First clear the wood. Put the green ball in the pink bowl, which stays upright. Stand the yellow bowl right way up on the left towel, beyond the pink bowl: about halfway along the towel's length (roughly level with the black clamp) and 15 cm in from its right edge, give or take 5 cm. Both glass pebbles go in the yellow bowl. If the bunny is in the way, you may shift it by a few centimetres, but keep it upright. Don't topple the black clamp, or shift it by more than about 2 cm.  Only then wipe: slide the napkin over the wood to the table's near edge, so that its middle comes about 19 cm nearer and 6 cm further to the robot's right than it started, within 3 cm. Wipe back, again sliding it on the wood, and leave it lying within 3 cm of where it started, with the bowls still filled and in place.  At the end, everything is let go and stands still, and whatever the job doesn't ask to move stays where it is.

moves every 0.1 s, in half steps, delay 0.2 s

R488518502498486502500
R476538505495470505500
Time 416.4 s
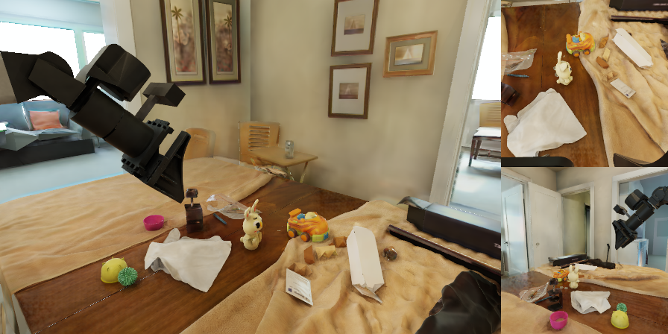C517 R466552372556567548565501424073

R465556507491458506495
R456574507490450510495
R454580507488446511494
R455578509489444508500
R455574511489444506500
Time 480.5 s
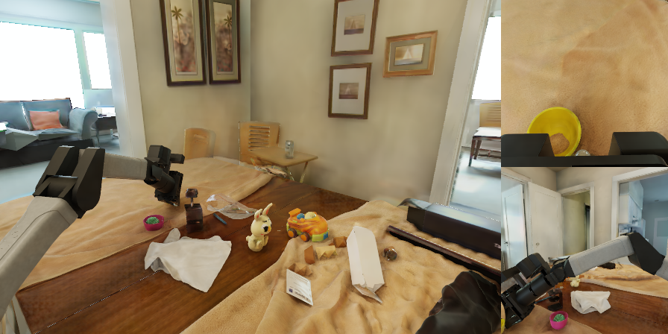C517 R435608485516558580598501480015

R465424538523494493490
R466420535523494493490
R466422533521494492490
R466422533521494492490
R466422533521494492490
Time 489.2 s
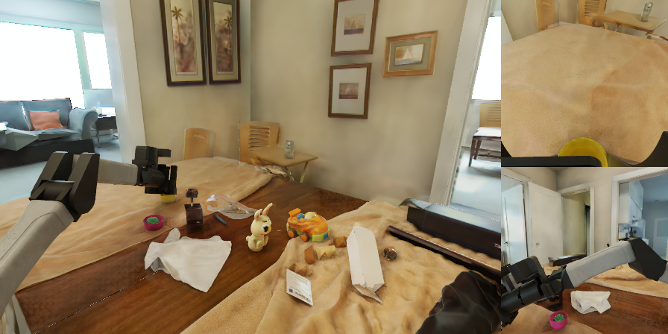C517 R426601497513539591599499487055

R533510463490506502490
R532514465488506502490
R532520467486506503490
R530526467486506501490
R530532467484506501490
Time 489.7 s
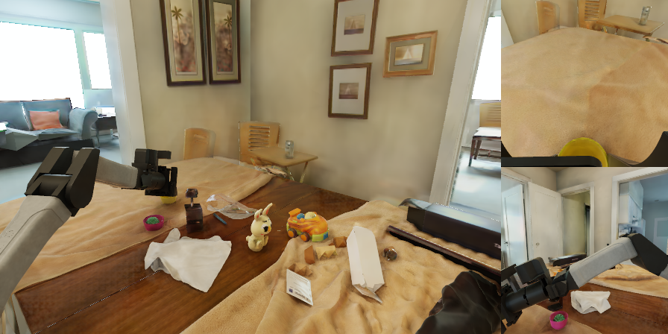C517 R426602495512536593599500487055

R530536467484506501490
R530534467484506503490
R530534467484506503490
R530534467482506502490
R530534467482506502490
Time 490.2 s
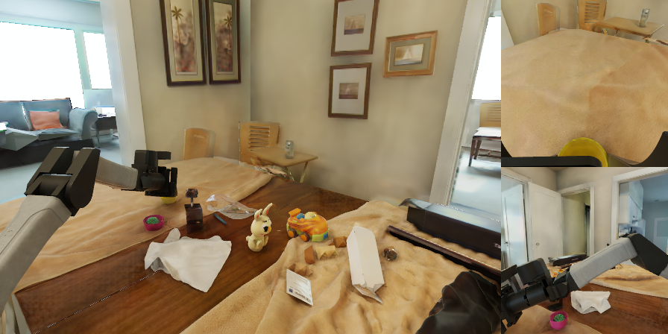C517 R426602495512535593599500487055

R530534467480506502490
R530534467480508502490
R528534468482508502490
R526534468482508502490
R523536471482506502490
R514536479484504501490
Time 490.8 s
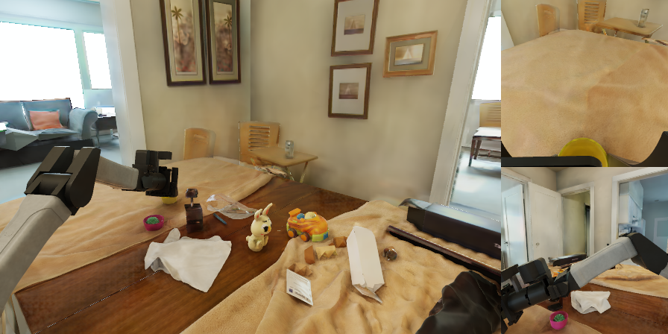C517 R428601495512535593599500487055

R506536480484504501490
R503534483484502501490
R501532484486502501490
R501530485486502501490
R500528488488502500490
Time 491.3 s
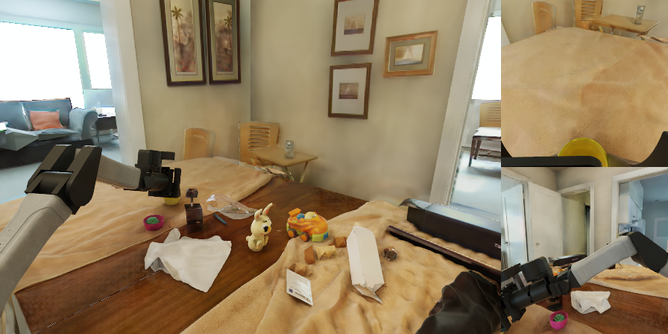C517 R430602493514536592599501485055

R498528490490502500490
R498528490490500500490
R498526490490500500490
R498526490490500500490
R498526490490500500490
R498526492492500500490
R498526492492500500490
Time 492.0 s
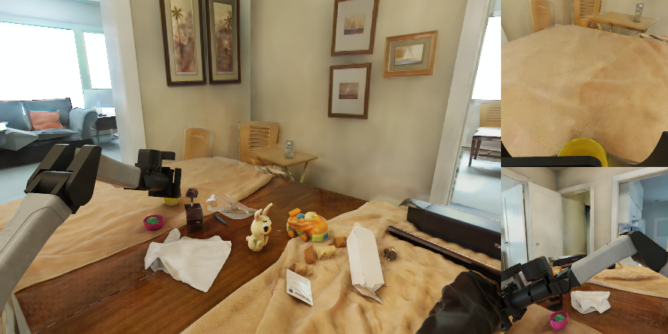C517 R430602493514537592599500484055

R496526493492500500490
R498526492492500500490
R496526493492500500490
R496526493492500500490
R499512494492500500514
R499496496492500500514
R499484496492500500519
R494452511504498499505
R481394526520494498500
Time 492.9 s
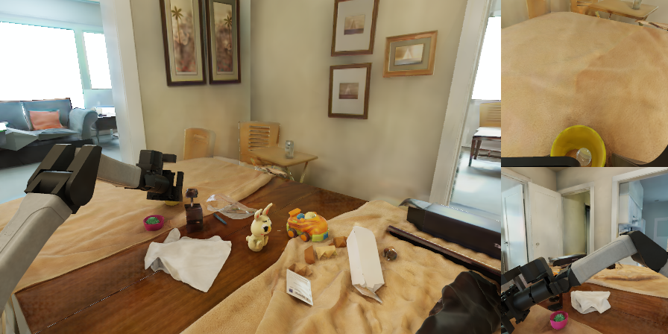C517 R432607489516547587598499482070

R476364523522494498500
R471330510520502498500
R471330518524502497500
R469332537534498497500
R465334560546494497500
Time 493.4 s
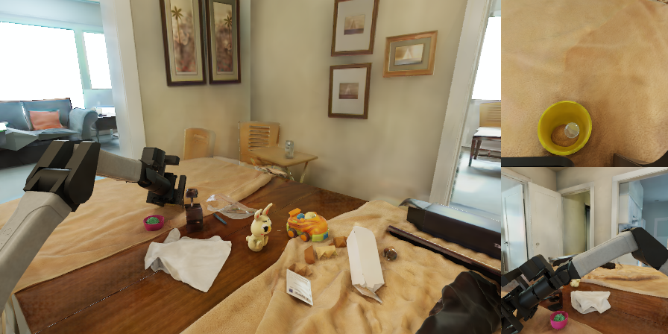C517 R434608481519559578598497478073

R462336573553490498500
R461332579556490497500
R461332579556490497500
R466338576555490499500
R469356571551492498500
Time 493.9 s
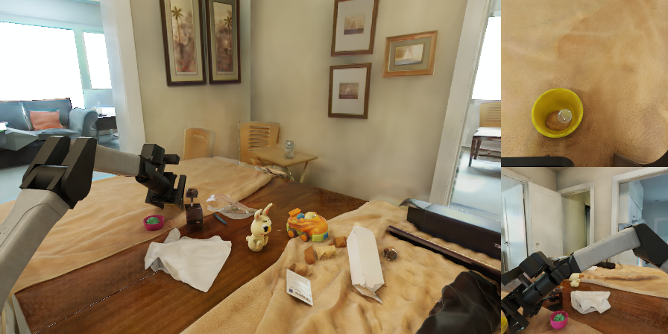C517 R434606478522563574597495476073

R474358542538502498500
R493376505521518502491
R513388471505532503491
R544412453497540505489
R566440442491544504500
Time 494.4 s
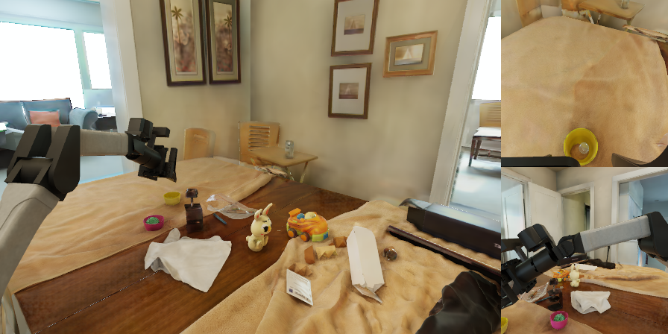C517 R429582483522551583597499475064

R573476445489542504495
R585506446485540505496
R602520447485540505495
R614518447486540503500
R617516452492540502500
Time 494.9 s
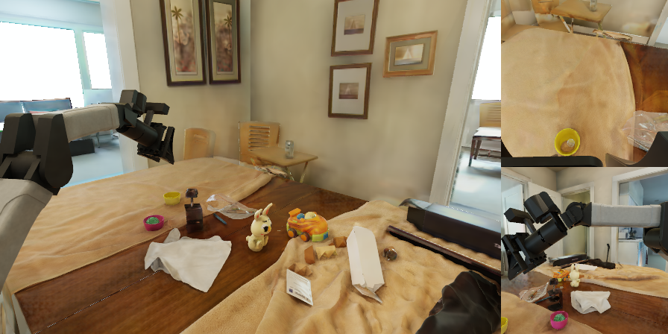C517 R434566473536554576590501456051

R614524459494538501493
R611530462494534501493
R581524478498526500500
R584524481500524500496
R588532482500526500500
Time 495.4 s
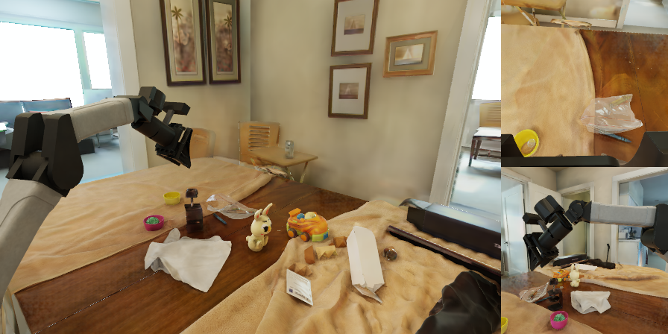C517 R452565462549560563579499439045

R600540478500528500500
R589540486502524498506
R593552486500526498496
R593562486500526498500
R600570482498528498500
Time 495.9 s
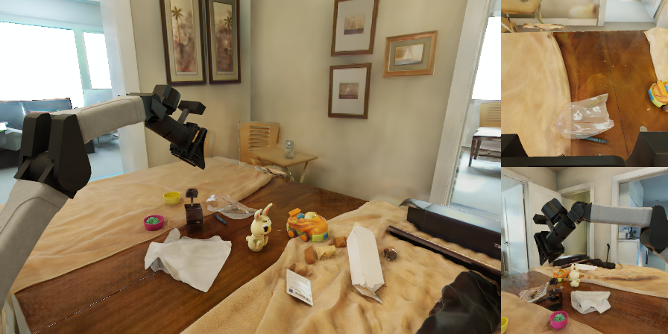C517 R464564456557560556571500429040

R586572489498524498500
R591580488498526498500
R594594489498528498500
R602608488498530498500
R589606496498526498500
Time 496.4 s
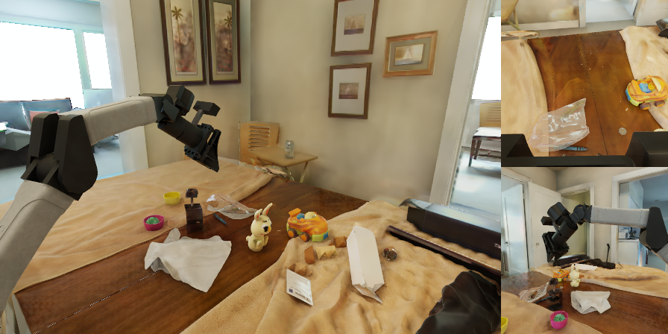C517 R476564450563560549561500421035

R591618496498528498496
R591622496501530496500
R596628493503534493500
R596640489502538491500
R589636488504540489500
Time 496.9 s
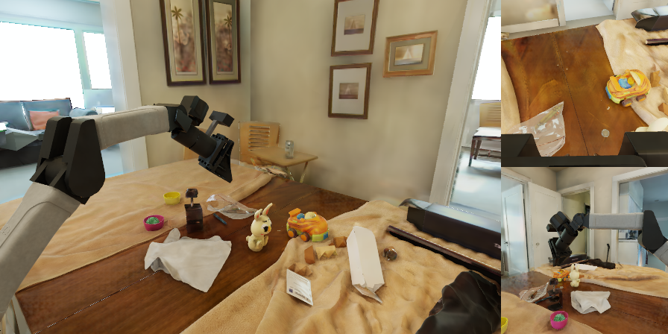C517 R486572445570561538549499413029

R578632491506540489500
R561612500506530491500
R547604503506526491500
R539598502506524491500
R533600502504524491500
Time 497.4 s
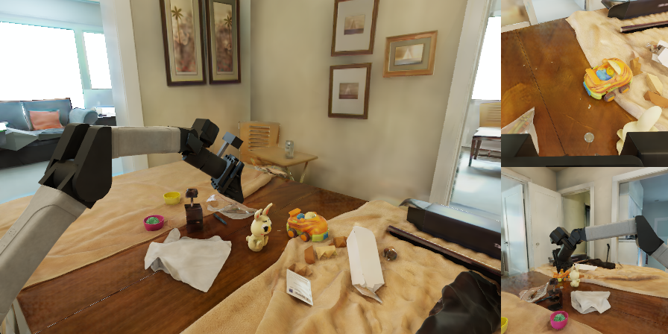C517 R494585441577559525532498405030

R529600502504522491500
R525598503502518491500
R523598504503516493500
R520596506501514494500
R518594509503514493500
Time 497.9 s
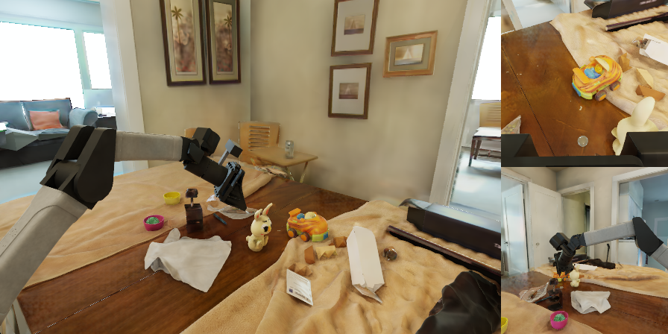C517 R496590439581556517522499402030

R514596509501512494500
R514594507499510496500
R514590507499508496500
R514584507499506496500
R514580509
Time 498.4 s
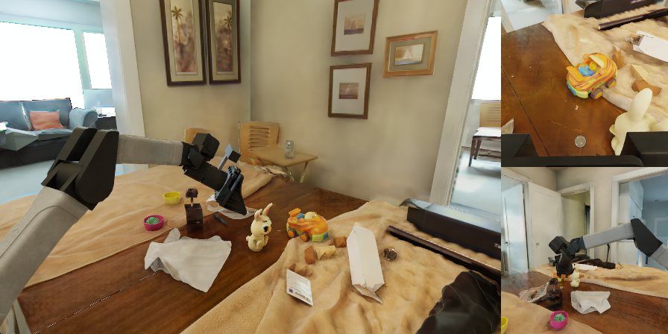C517 R497592438583554514517499401030

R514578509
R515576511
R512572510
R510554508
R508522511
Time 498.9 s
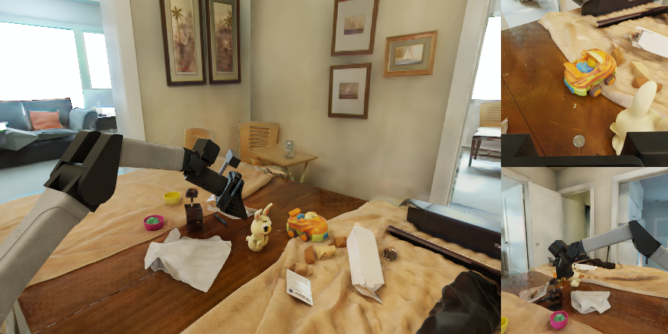C517 R497598438584553511515498401030

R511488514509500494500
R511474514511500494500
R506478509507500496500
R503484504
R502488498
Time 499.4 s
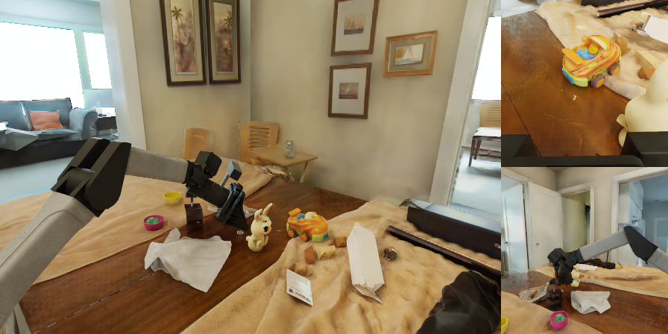C517 R498605439584553511514498401030

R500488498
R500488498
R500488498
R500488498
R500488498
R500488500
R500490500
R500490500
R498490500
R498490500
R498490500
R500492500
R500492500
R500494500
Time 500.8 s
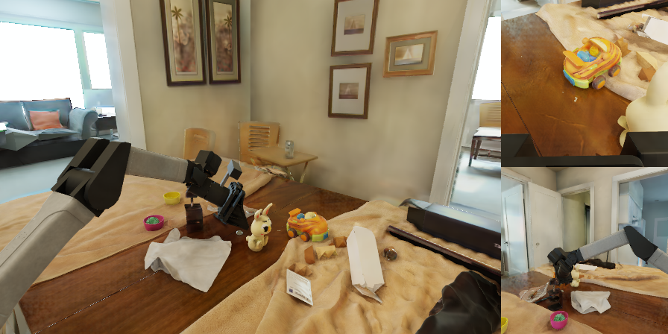C517 R498604439584553511514498401030

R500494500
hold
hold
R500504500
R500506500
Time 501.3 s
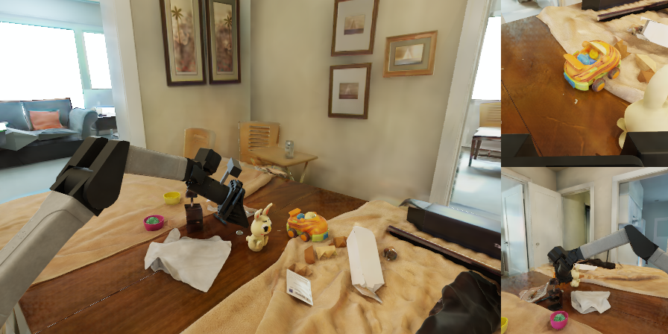C517 R498602439584552512514499401030

R498506500
R498506500
R500506500
R500506500
R507496513499484504500
R514488528498468509500
R493474518498454509500
R477462498497448505500
R461472477498450500500
R460476484503454495500
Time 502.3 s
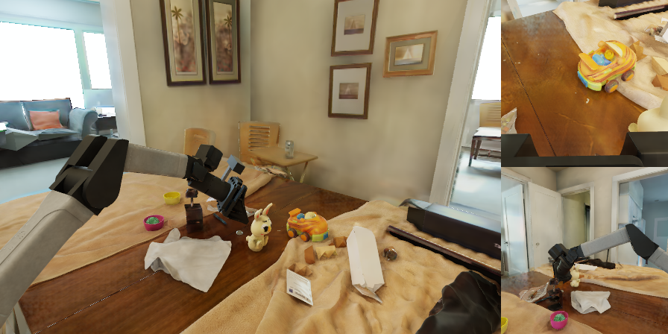C517 R497601441580556522527499404030

R469482496509458492500
R482492504509468492500
R494506509509472492500
R500514510509476492500
R504518507507480493500
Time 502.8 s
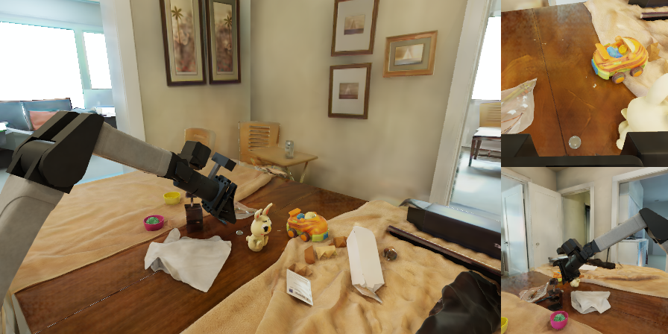C517 R488597435571558539549498413030

R507518505507482493500
R507512507508484490500
R507510507508484490500
R507508505508484490500
R509500506507486493500
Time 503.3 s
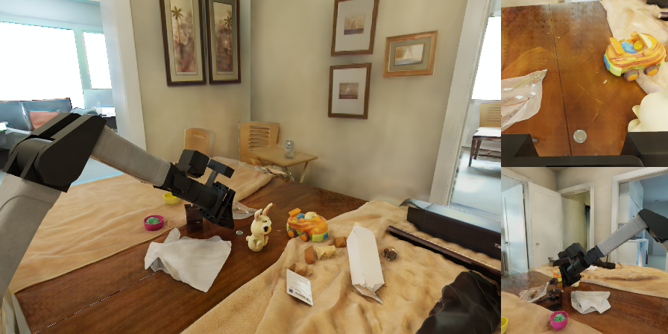C517 R486602435567557547558498419030

R511496504507492493500
R513492504507494493500
R511494502505496493500
R510496498503498495500
R509498496
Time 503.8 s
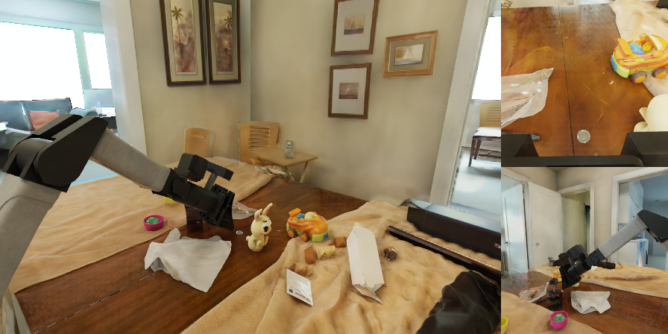C517 R486603436566555552562499422030

R509500496
R508500498
R504500499
hold
hold
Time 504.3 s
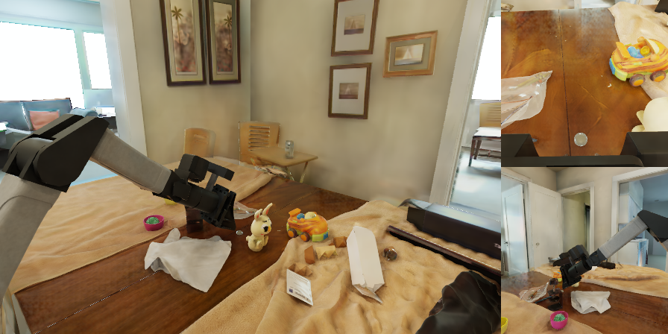C517 R488603436566553553563499422030

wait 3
R508514509
R516524517
R518524517
R523534522
R524548520
R522558516
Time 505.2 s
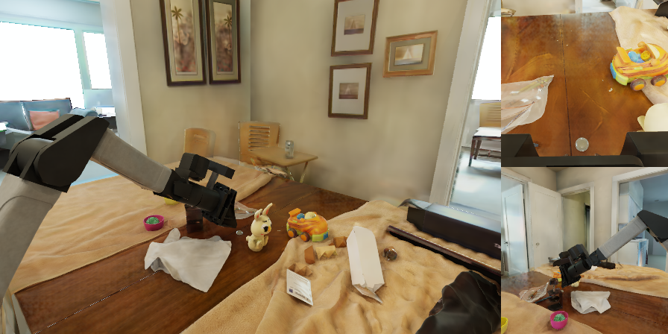C517 R489601437567551554563500422030

R517558513495500503500
R515552511
R517546515
R517544515
R519546515
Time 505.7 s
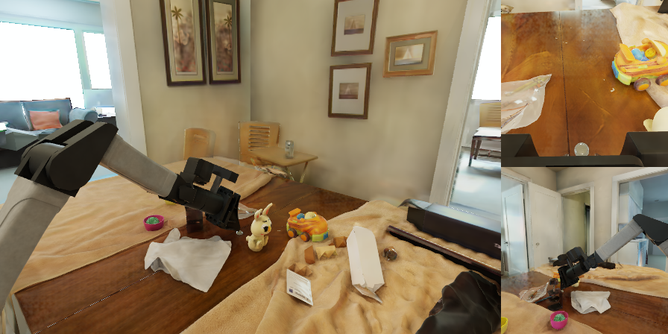C517 R491605439566552554563499423030

R515546511
R512542510
R510538508
R510534508
R510534508
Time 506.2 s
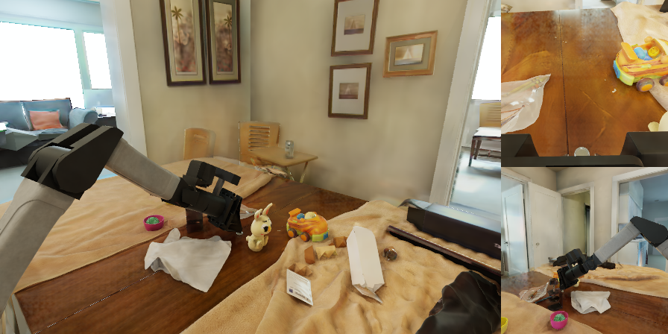C517 R492607440566552554563500423030

R510536508
R507534503
R504526499
R502510498
R500510498
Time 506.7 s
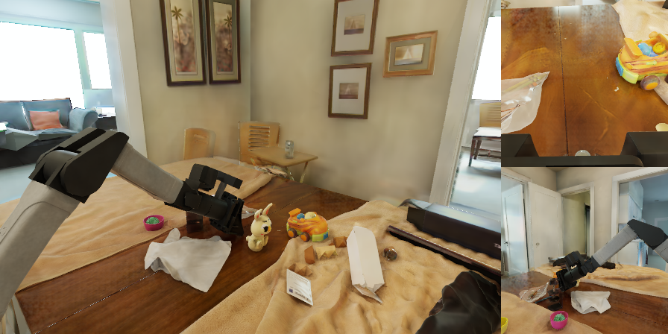C517 R493610441566552554563499423030

R499510496
R499510496
R497508496
R497508496
R497508496
R497508496
R497508496
R499508496
R499508496
R499508496498500500470
R497508496498500500470
R497508496498500502482
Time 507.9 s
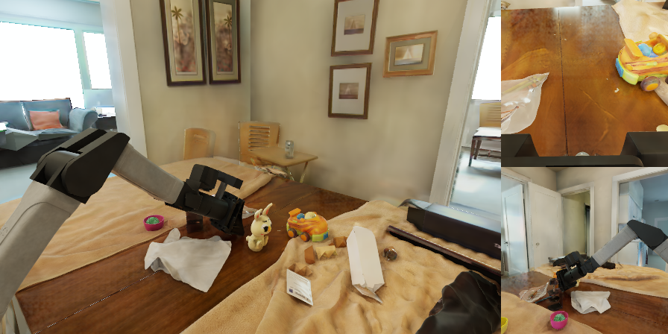C517 R493610442567551554563500423024

R497508495496500503485
R497508495496500503485
R497508495496500503485
R492478489
R486446482
R484410479495496505490
R480374473493492507490
R484330479493486507490
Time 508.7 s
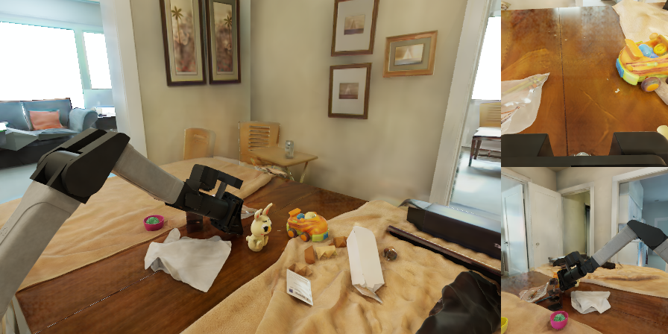C517 R493610441566553554563499423016

R493334493502488502490
R496354503509490496490
R489350498506488499490
R471342500499480504490
R476354501500482502490
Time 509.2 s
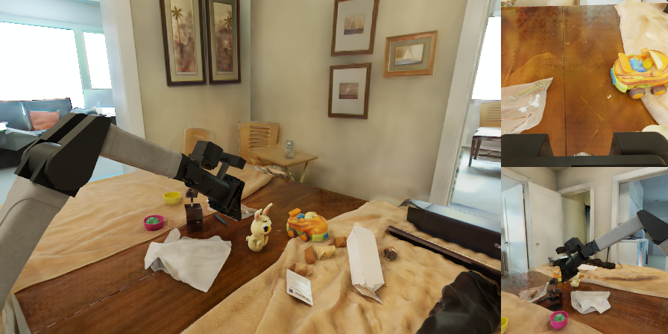C517 R492596438560560552567498426016

R468336502502478502490
R438352504497472505490
R415348515493466507490
R400378532497466505490
R388434541493466505490
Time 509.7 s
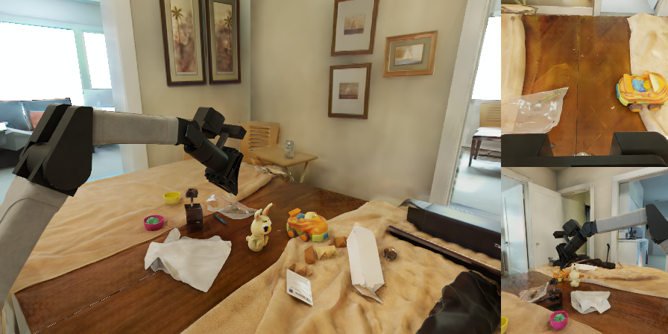C517 R489574440552564557575499434016

R378492541485466509490
R384520544485468509490
R397516545493472504490
R405498547502476500490
R434478538507482496490
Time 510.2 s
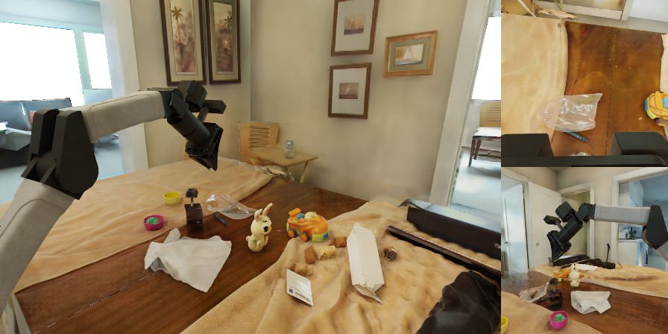C517 R473565449539567564586499449016

R438486545511484496490
R437496553513484495490
R431502565515482493490
R445484560519484492490
R443482571523484491490
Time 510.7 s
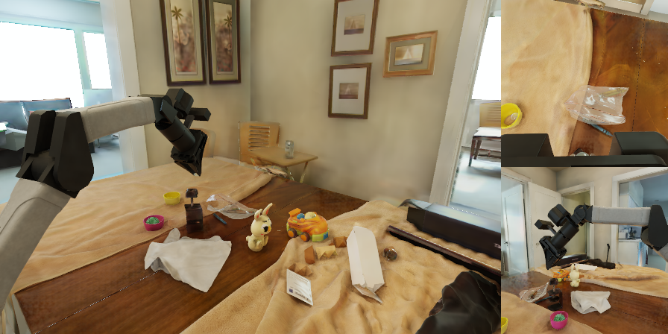C517 R461570454531570565591499458016

R443492573525484491490
R438504580525484491490
R450500565521486494490
R447496572523486493490
R448494576527486493490
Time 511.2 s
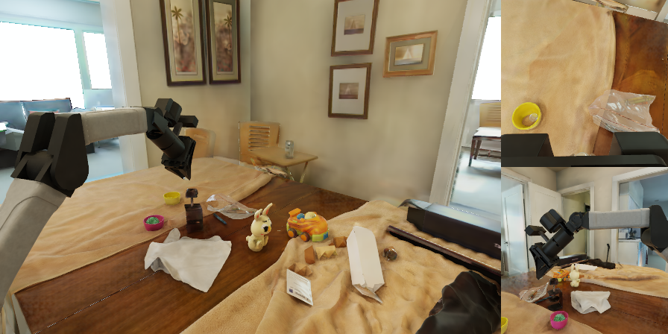C517 R452575462527567569594499465016

R443500581529484492490
R452496567525488493490
R449502569525486493490
R447502574527486493490
R445504582529484494490
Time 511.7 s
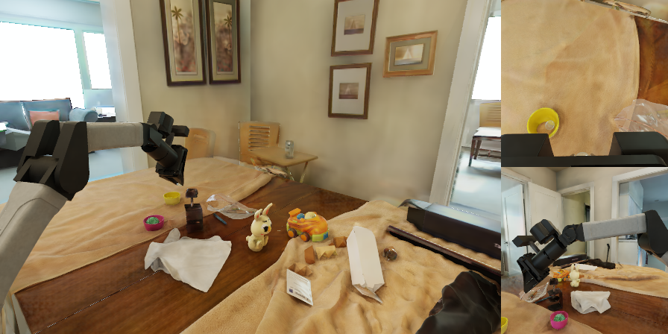C517 R443584472522563574596499472016

R452496567525486495490
R454498564525488495490
R460484563527490495490
R464476566529490494490
R465476562527490495490
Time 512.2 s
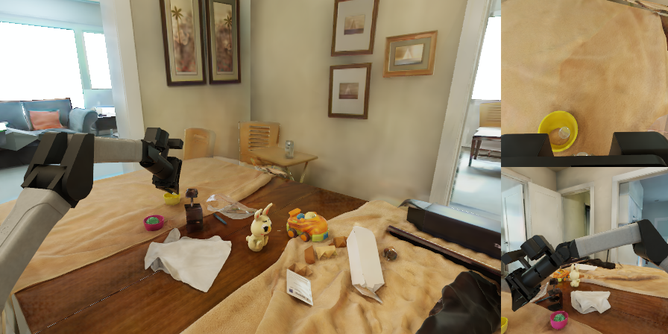C517 R437595480518560578597499478016

R469462551525492495490
R473450546525492495490
R472458542524492497490
R474464542522492498490
R473470540520492498490
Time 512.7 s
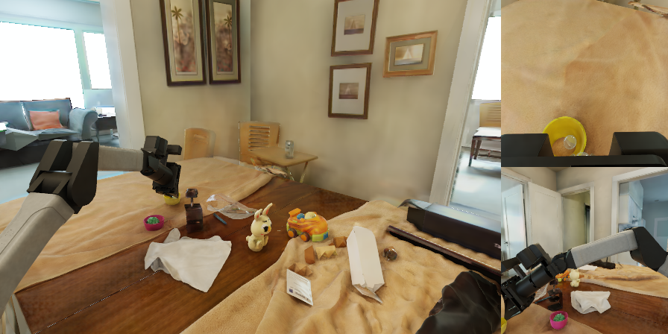C517 R435600485517556581598499480016

R473476536518494496490
R472480532516494497490
R469484531514494497490
R469486529512494498490
R470484524510494498490
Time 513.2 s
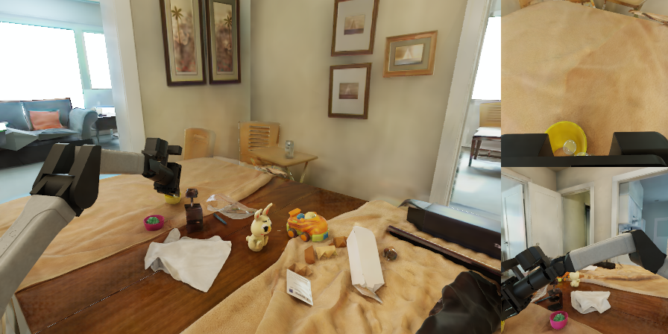C517 R435600488517552583598499480016

R469486520510494498490
R471486516508494500490
R471486516508494500490
R471486516508494500490
R470486514508494500490
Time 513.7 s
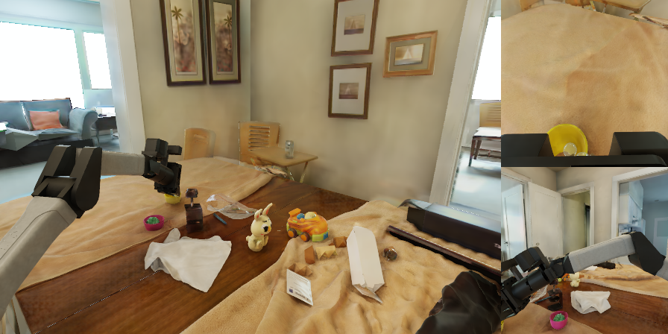C517 R435600489517551584598499481016

R476488511506494501490
R487490507
R503490504
R516492499
R516494499
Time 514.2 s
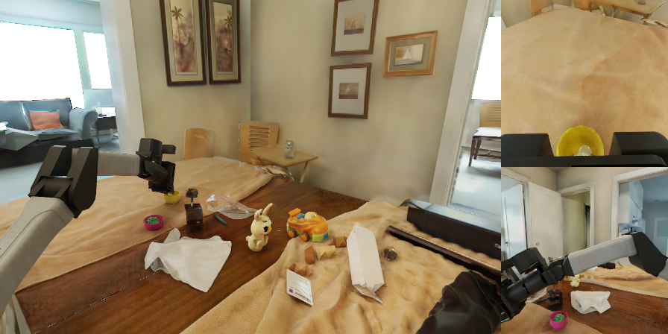C517 R429599492513549586599500485016

R516494497
R516492497
R514492497
R510490498
R506490501
